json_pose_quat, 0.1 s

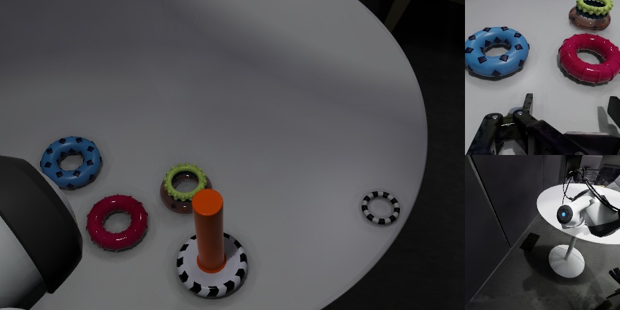R 591 64 19, 27 -79 -56, -94 -34 2, 88. Camera 11 -14 950, 55 -19 -81, -33 -94 0
{"arm": {"position": [0.591, 0.064, 0.019], "rotation": [0.278, 0.723, -0.505, 0.381], "gripper": 0.088}}

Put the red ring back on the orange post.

{"arm": {"position": [0.562, 0.046, 0.023], "rotation": [0.264, 0.732, -0.500, 0.379]}}
